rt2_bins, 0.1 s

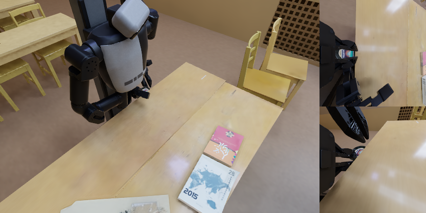R -95 209 -43, -18 63 -75, 21 -72 -66, 6. L -55 249 33, 48 -1 -88, -3 -100 0, 20. Camera 720 -579 1017, -43 53 -73, 78 63 0

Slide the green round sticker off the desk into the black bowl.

0 128 128 128 128 128 128 255 128 128 128 128 128 128 200
